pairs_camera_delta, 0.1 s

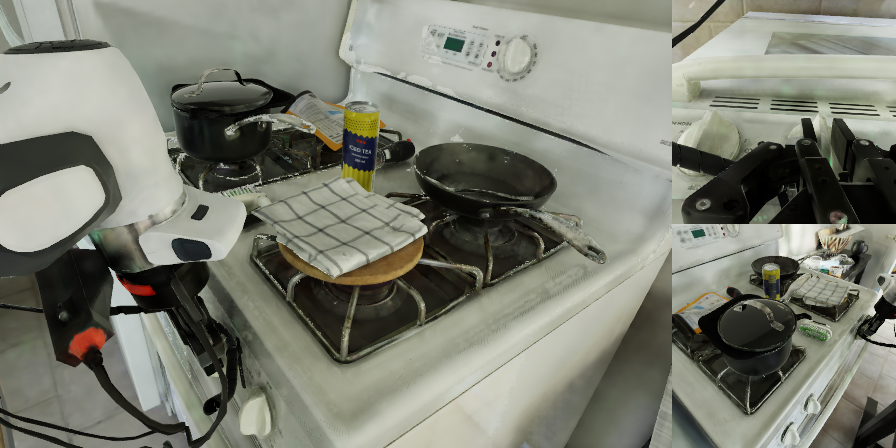R -146 153 503, 14 81 57, -58 -40 71, 20. Camera 351, 4 -85 -53

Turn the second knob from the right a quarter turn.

position x=+5 y=-2 z=+6 rotation rx=-5.6 ry=+0.3 rz=-4.5 grip=-20
